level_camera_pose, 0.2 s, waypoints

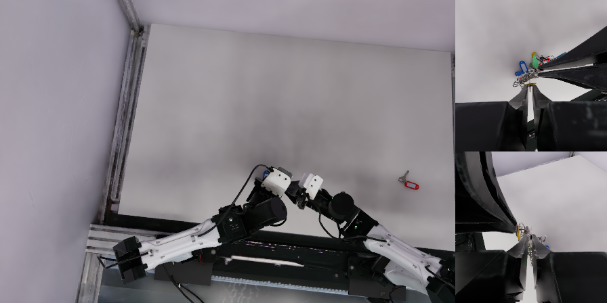R 154 1168 183, -85 14 50, 51 1 86, 1. L 115 1161 170, 42 60 69, 85 1 -53, 3. Camera 1369, 0 97 23, 100 0 0
R538792296415514550551501586001 L529790293542560569585501447003

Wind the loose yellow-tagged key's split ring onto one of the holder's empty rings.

R538792296415514550551501586000 L529790293542559569585501448000
